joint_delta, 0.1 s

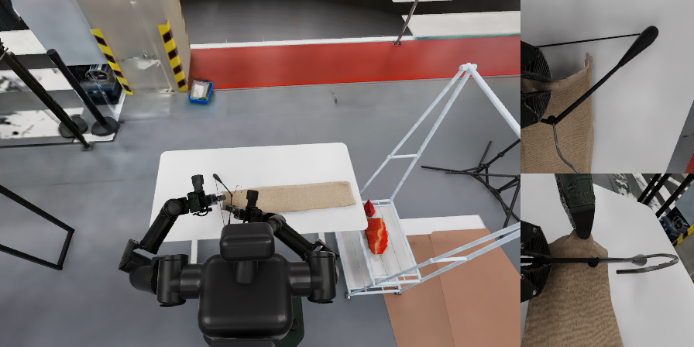R joints -20 -18 49 -100 -80 25 -36, 443 118 90, 54 58 -61, 18 -79 -58, 5. L joints -19 44 -23 -107 108 48 47, 478 149 125, 48 -38 -79, 0 -90 43, 10. Camera -141 -40 1411, 51 -1 -86, -2 -100 0

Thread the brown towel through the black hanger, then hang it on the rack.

R500494499488500502475495 L494501502494509501511490
